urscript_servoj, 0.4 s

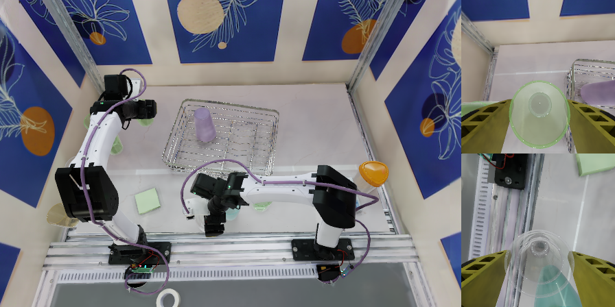R joints 73 99 69 -38 -10 -23, 92 79 83, -6 40 -91, 99 15 0, 82. L joints 2 93 83 -36 3 5, 454 312 221, 69 -3 -72, -5 -100 -1, 73. Camera -191 -7 950, 52 0 -85, -2 -100 -1
servoj([1.2664, 1.7304, 1.2036, -0.6615, -0.1734, -0.4073]) # right
rq_move(31) # right
servoj([0.0424, 1.6256, 1.4500, -0.6308, 0.0610, 0.0906]) # left
rq_move(56) # left

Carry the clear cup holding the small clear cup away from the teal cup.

servoj([1.2407, 1.7211, 1.2810, -0.7934, -0.1957, -0.4456]) # right
rq_move(144) # right
servoj([0.0789, 1.4942, 1.4919, -1.0215, 0.5786, 0.7437]) # left
rq_move(168) # left
